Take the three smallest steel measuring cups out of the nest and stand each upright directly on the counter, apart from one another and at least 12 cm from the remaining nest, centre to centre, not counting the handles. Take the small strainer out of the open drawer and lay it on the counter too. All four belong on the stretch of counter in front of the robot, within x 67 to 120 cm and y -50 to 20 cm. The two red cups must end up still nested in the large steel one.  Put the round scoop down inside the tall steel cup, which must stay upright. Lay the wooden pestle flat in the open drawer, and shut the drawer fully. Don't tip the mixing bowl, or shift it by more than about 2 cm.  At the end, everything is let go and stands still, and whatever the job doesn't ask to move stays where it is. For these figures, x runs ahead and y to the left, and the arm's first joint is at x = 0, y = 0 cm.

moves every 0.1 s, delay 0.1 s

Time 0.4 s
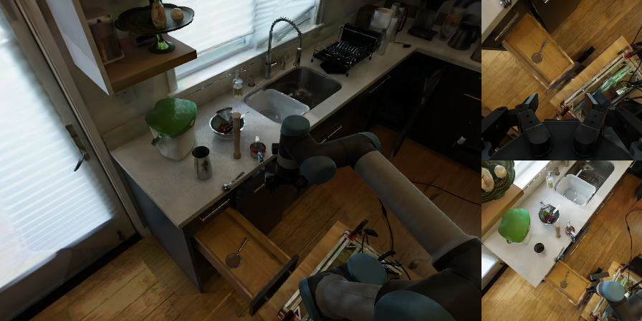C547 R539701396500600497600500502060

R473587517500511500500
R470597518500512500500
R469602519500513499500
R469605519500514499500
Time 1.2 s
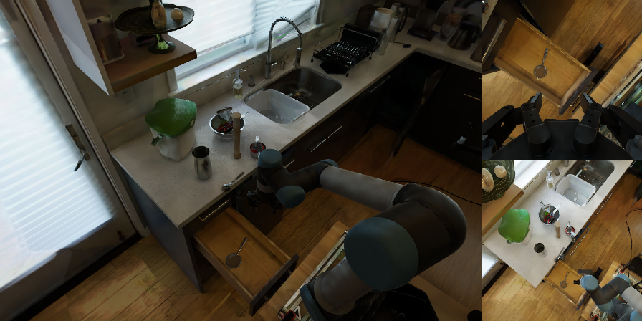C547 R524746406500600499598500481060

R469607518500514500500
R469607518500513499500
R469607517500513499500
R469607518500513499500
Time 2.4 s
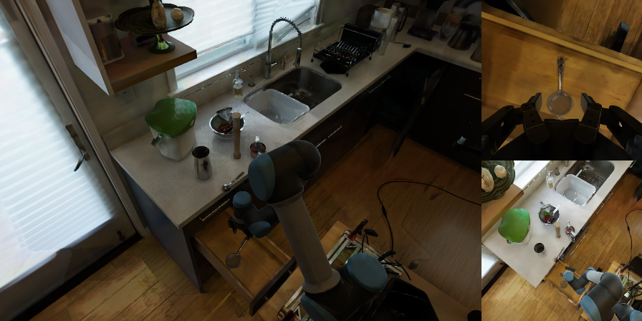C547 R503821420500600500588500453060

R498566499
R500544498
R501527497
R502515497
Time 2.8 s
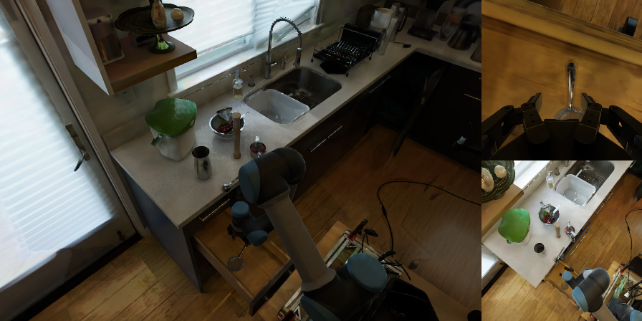C547 R502835421500600500587500452060

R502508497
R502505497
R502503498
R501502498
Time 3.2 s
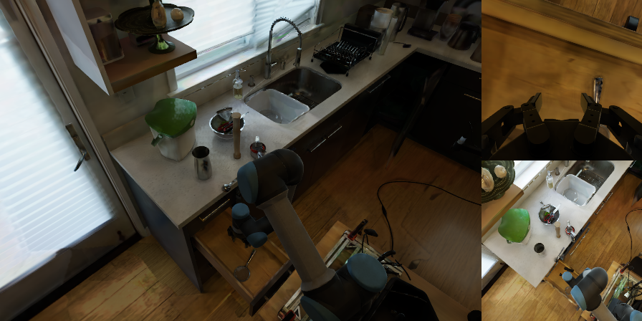C547 R502837420500600500587500452060

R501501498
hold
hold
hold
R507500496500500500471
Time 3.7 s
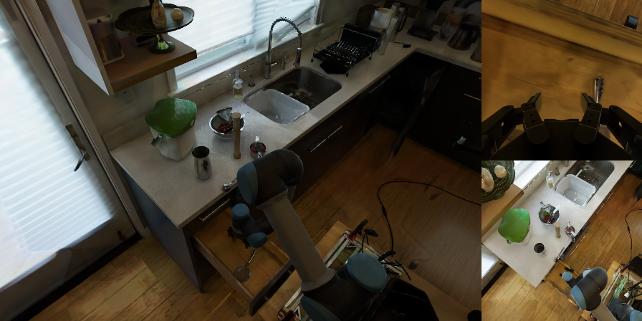C547 R503838420501600500587499451060

R513499493500499500471
R528498485500498501471
R541497479
R546501477500498501485
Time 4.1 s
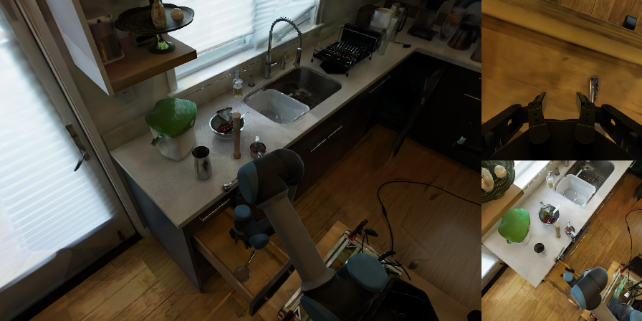C547 R506838418501600500588499452039

R546504477
R535513483
R524521488
R513523494
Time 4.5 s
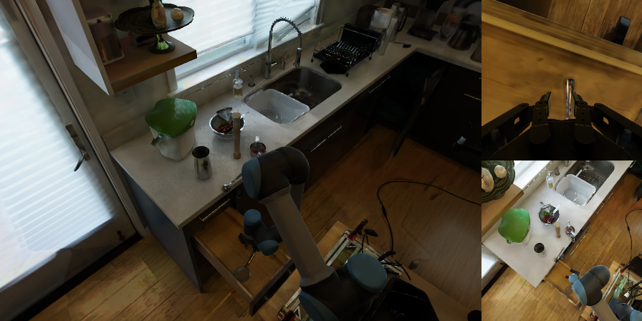C547 R516839413500600500588500453031

R507522497
R503516499
R501510500
R500506501
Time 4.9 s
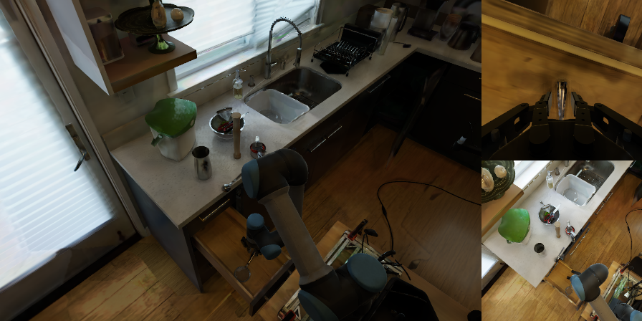C547 R519844411500600500588500453031

R500503501
hold
hold
hold
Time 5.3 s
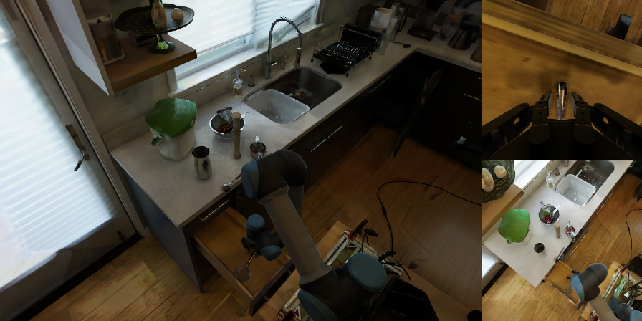C547 R519845411500600500588500453031

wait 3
R500500500
R500501501
R500502500
R500502500
R500503500
R500503500
R500504500
R500504500
R500504500
R500504499
R500504499
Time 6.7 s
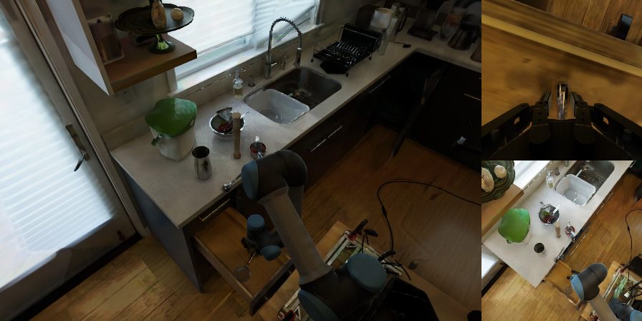C547 R518846412500600500588500453031

R500504499
R500504499
R500504499
R500504499
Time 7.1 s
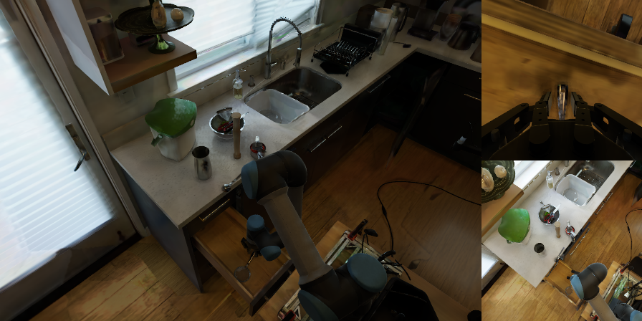C547 R518847412500600500588500453031

R500500500
hold
R500499499
R500498499
R500497500
R500497500
R500498500
hold
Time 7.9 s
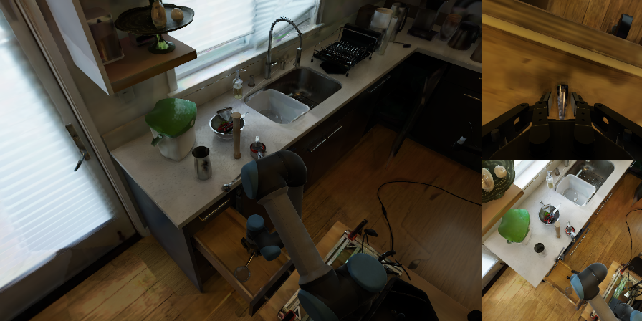C547 R518846412500600500588500453031

R500499500500500500469
R500499500500500500469
R500499500500500500469
hold
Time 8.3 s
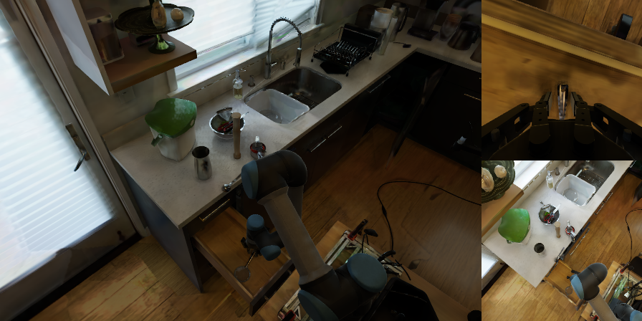C547 R518846412500600500588500453024

R500500500500500500483
R500500500500500500484
R500495500500500500484
R500489500500500500484
R500475500
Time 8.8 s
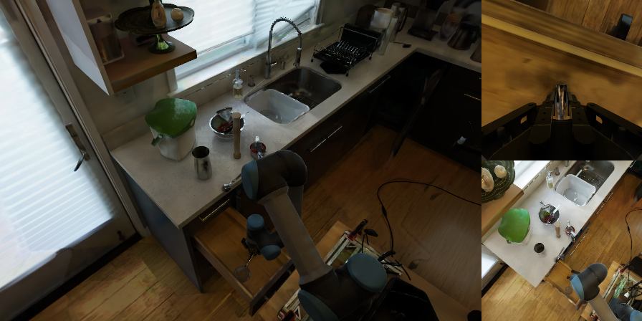C547 R518846412500600500588500453016

R500462500
R500460500
R500463499
R500473499
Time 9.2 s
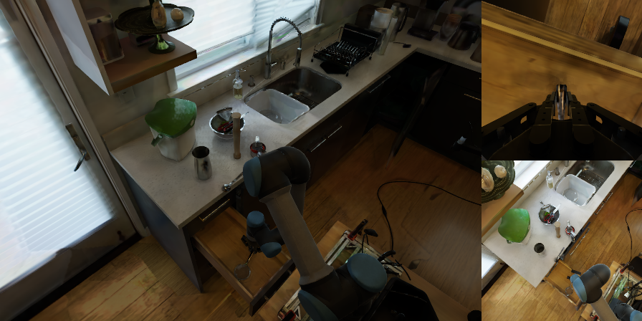C547 R518839412500600500588500453016

R500483499
R500491500
R500496500
hold
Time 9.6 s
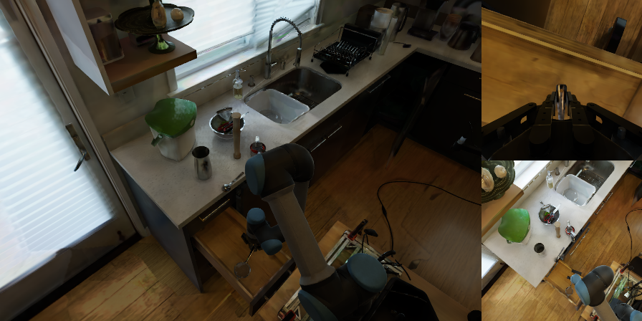C547 R518833412500600500588500453016

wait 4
R499493501
R498486502
R494464506
R491444509
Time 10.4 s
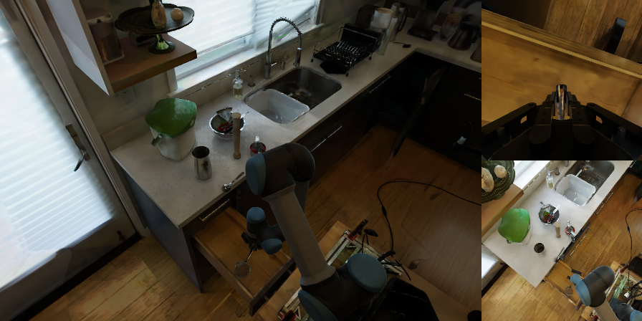C547 R518832412500600500588500453016

R483424510500491500490
R477410510500482500490
R469405508500468500490
R463405505500457500490
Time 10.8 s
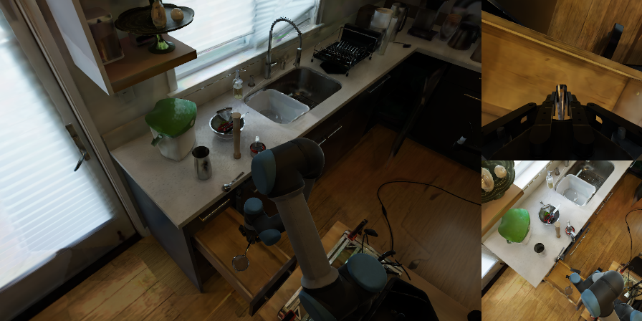C547 R515816415500600500591500459016

R458408503501449500490
R455411502501444500490
R454413502501441500490
R453414502501439500490
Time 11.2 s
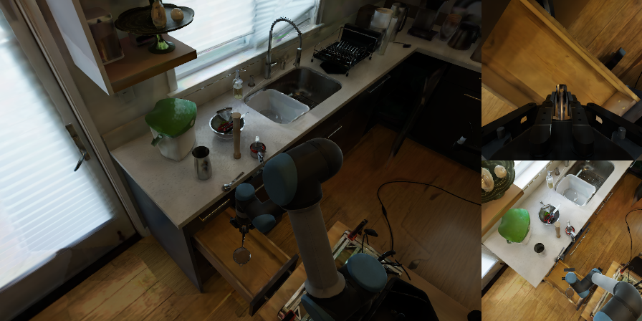C547 R504791415500600500600500503016

R447415506500439500490
R441416510500439500490
R431423520500445500490
R423429528500450500490
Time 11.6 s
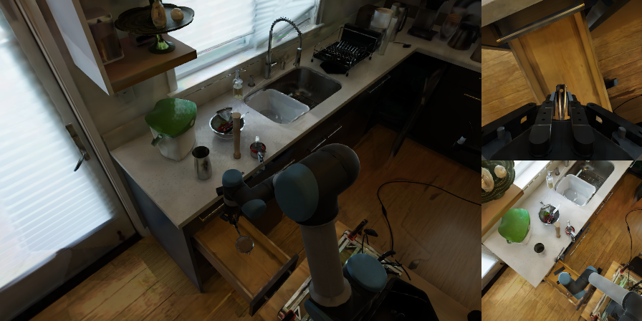C547 R493774417500600500589500545016

R416443538501460500490
R411454546501469500490
R408470554500479500490
R407482559500487500490
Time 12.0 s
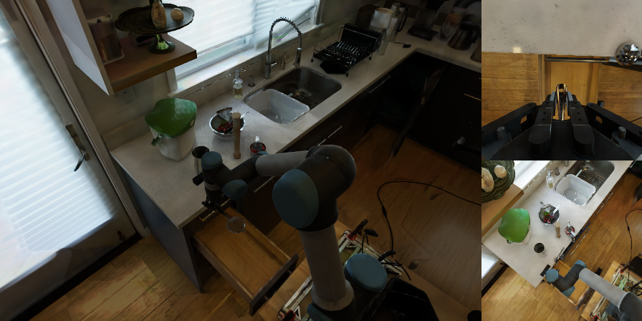C547 R474759425500600500568500574016

R406491562500493500490
R406496563500496500490
R407499564
R407501564
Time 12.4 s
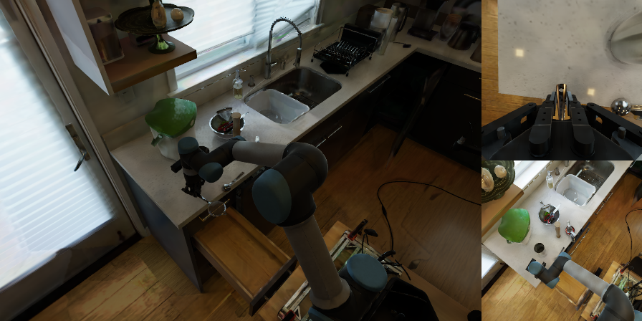C547 R451755440500600501561500579016

R414506560
R421510555
R441522541
R458531528
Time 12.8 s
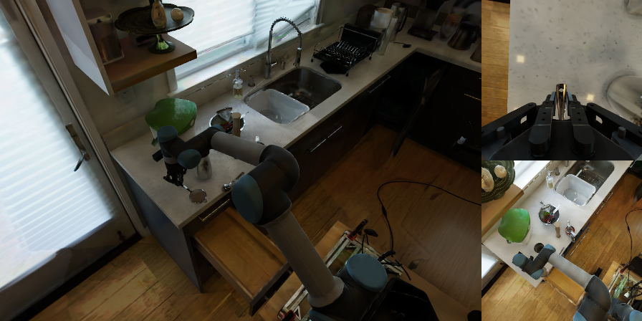C547 R428755456500600501561500579016

R475535516
R487536509
R493532504
R497528502
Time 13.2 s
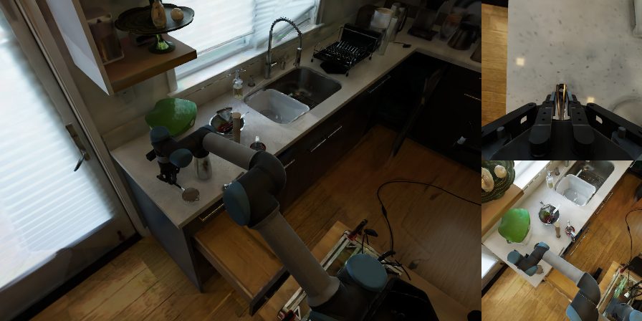C547 R422763460500600501561500579016

R498521501
R499515501
R499511500499500500517
R500509500499500500517
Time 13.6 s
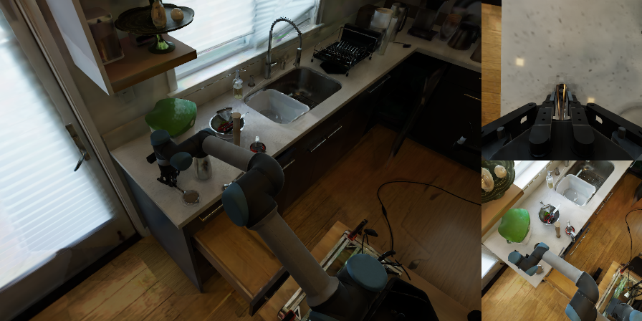C547 R422766460500600501561500579016

R500507499499500500517
R500505500500500500517
R500503500500500500510
hold
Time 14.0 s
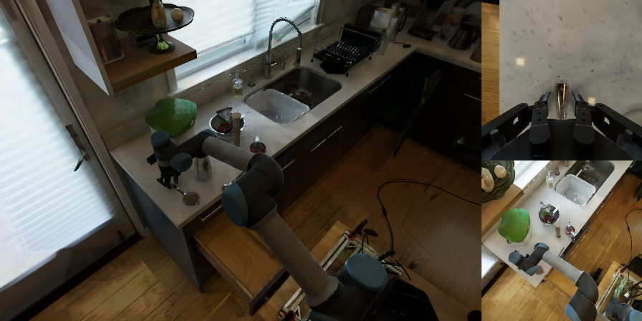C547 R422767460500600500561500579033

hold
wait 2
R500492500
R500485500
R503469499501500501500
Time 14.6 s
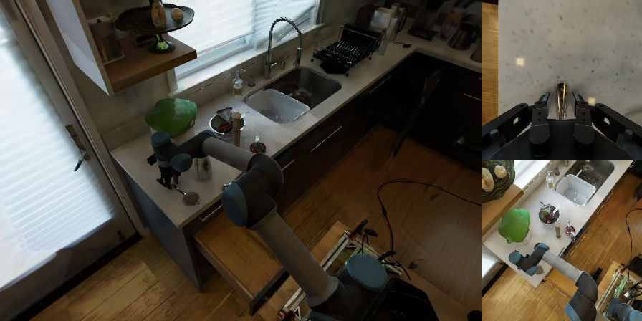C547 R422768460500600500561500579033

R506455499502501502500
R520449494507501508500
R535448490512502514500
R553452484518503521500
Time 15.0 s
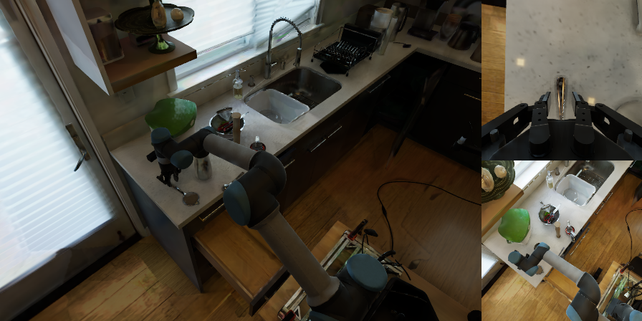C547 R424761459498600502561500579033

R568456478522504526500
R580458475526504531500
R589459473529505534500
R595460479531505535500
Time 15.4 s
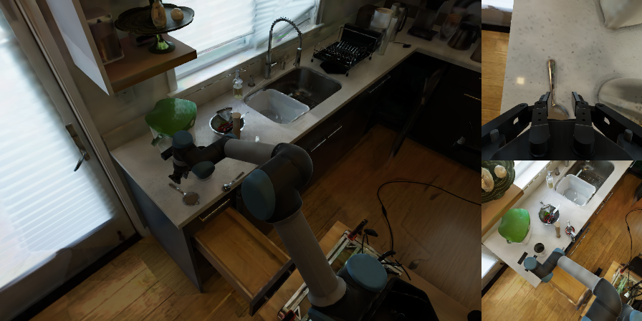C547 R438752456479596518563499577033

R599461485532505536500
R602463500533504536535
R604465513534504536535
R602469531533503535535
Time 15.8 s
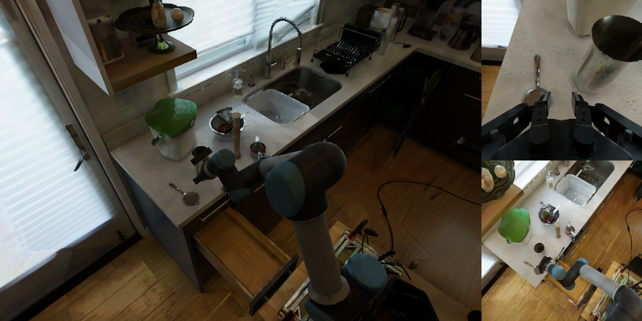C547 R463744453452576544567500574033

R599473545532503533535
R595478556531503531521
R592483563530503529507
R589486567529503527500
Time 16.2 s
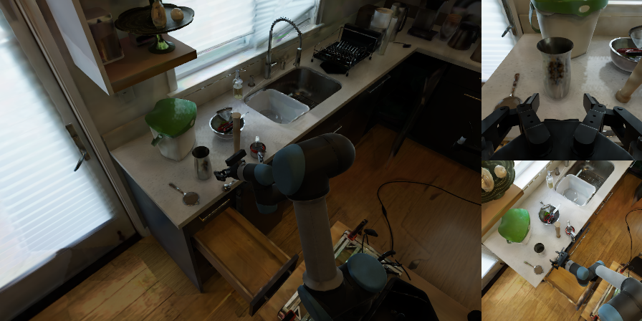C547 R483739463437550560569500572068

R587489570528503527500
R580491569526502525500
R573492567524502523500
R550495560519501518500
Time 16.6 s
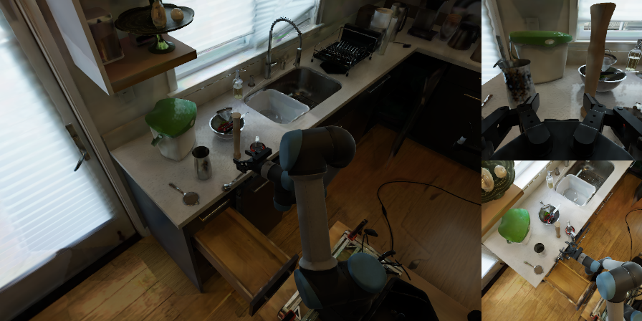C547 R503736480431520570571500570068

R528496553514501513500
R508498543509501508500
R494498536505500504500
R491498525503500502500
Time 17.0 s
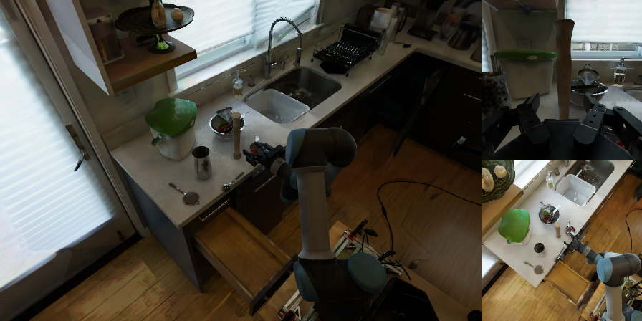C547 R512735495431501572572500569068

R492498516
R495499509
R497499505
R498499503
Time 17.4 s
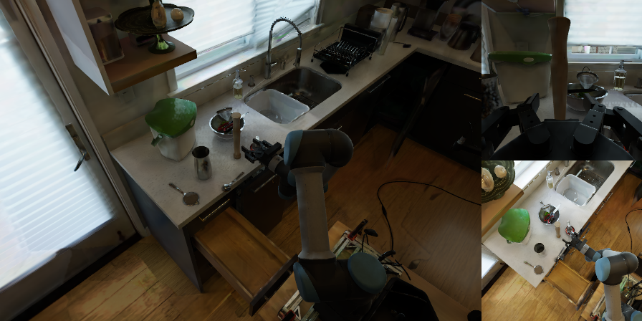C547 R510735498430500572572500570068

R499499502
hold
hold
hold
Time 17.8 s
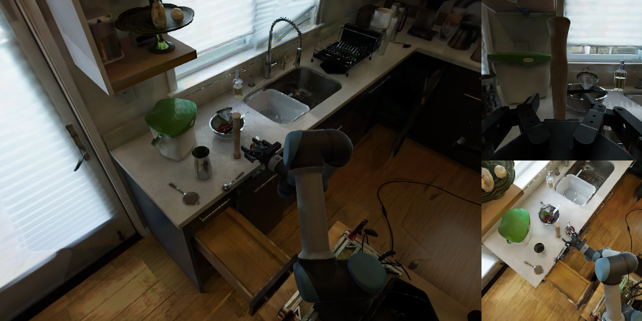C547 R510735499430500572572500570068

hold
R494500504
R488500509
R478500518
R469500525
R467500528
R467500530
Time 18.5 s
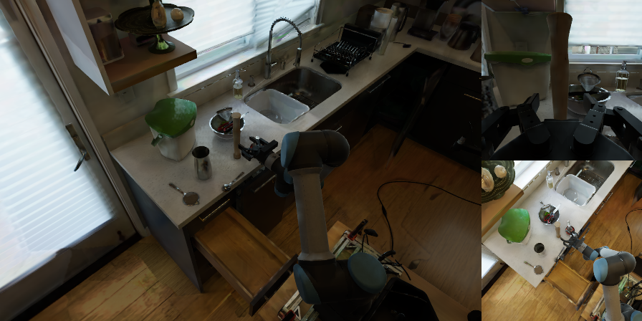C547 R506735502430500572572500570068

R471500527
R474500524
R482500518499500500460
R488501512499500500460
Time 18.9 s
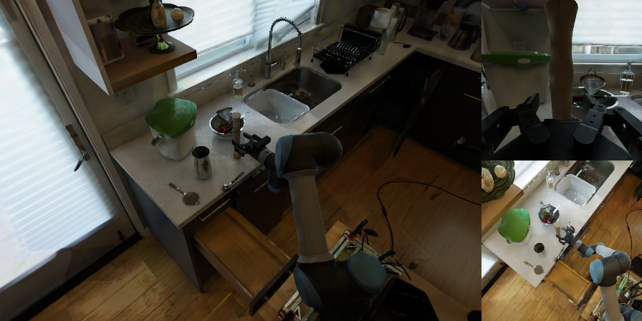C547 R498735509430500572572500570068

R493501507499500500460
R497501503
R498501501500500500460
R499500500500500500460
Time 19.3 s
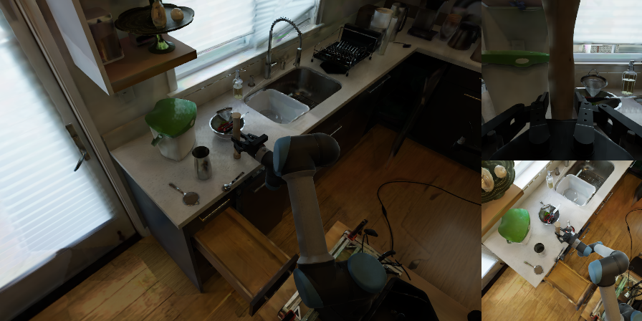C547 R496735511430500572572500570035

R501495499500500500466
R502489498500500500466
R505476495500500500466
R508462492
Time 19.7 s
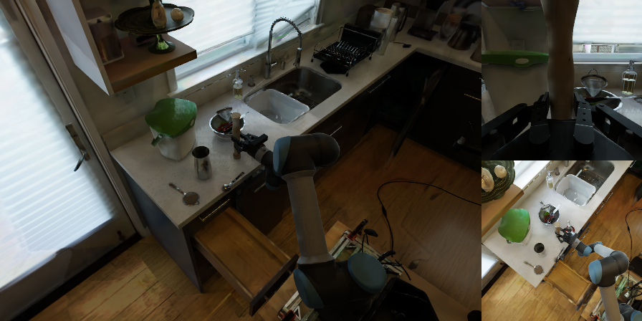C547 R496734511430501572572500570035

R509459491
R509460492
R507470494
R505479496
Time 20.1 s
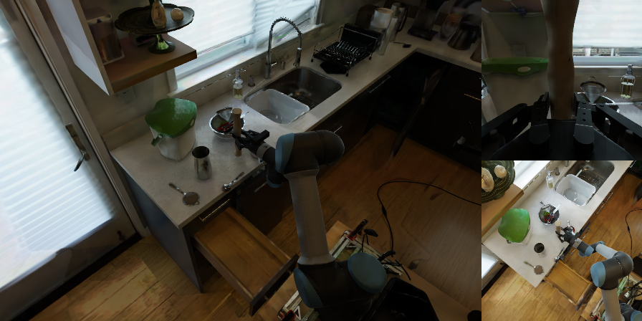C547 R498726509430501572572501570035

R503486497
R503491498
R502493499
R501496500
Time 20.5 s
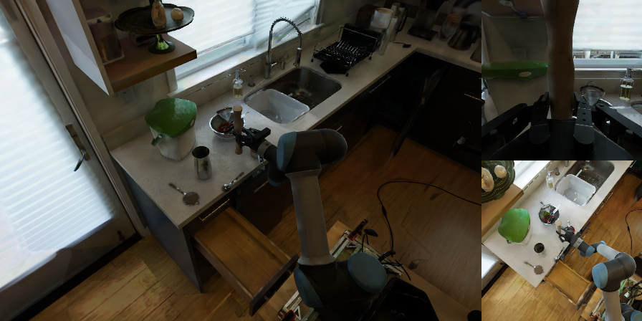C547 R498723508430501572572500570035

hold
hold
hold
R500502500
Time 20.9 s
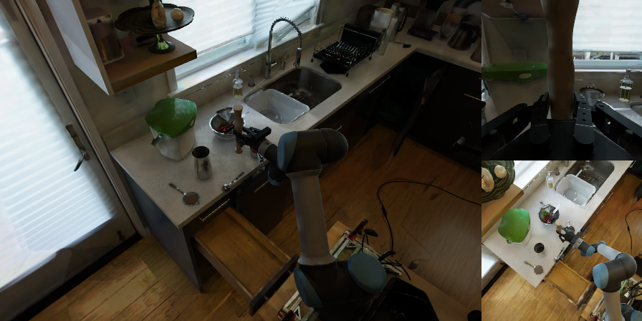C547 R499722508430500572572500570035

R500502500
R500502500
R500502500
R500502500
R500502500
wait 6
R500500492498500498490
R500501484496500497490
R500503461491500491490
R501504440487500487490
R501506418481500482490
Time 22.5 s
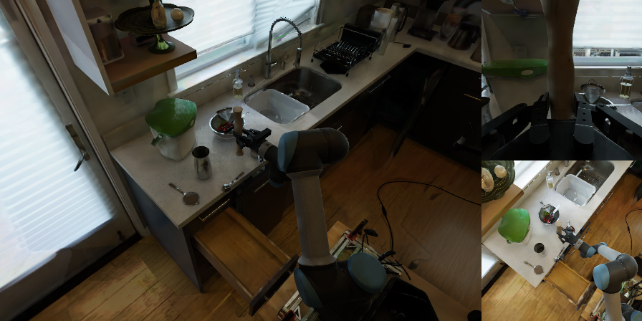C547 R499724503431507572572501569035

R502508401478500478490
R503515391474500475490
R504522386472500473490
R506534385471499471490
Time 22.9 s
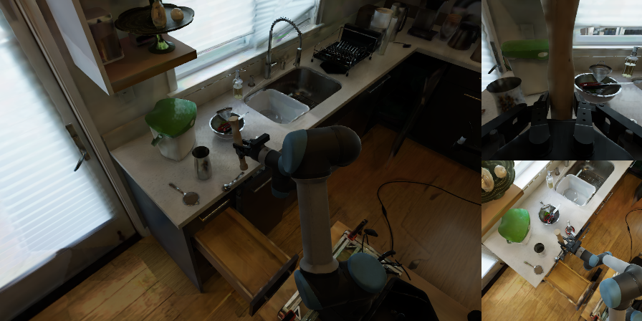C547 R499725484434529569572501569035

R507543386469499470490
R508553389469499469490
R509560392468499468490
R510566396468499468490
